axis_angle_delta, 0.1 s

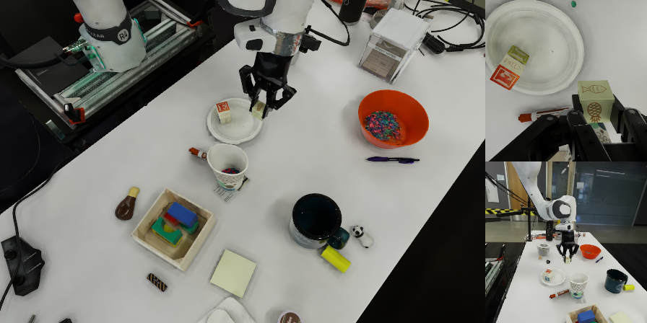R 482 71 123, 2 -28 -96, 99 16 -3, 30. Camera 783 -306 764, -32 34 -88, 73 68 -1

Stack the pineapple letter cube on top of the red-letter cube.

position: -5.1 -0.5 0.9; rotation: -0.01 -0.08 -1.00 19.1; gripper: 0.0
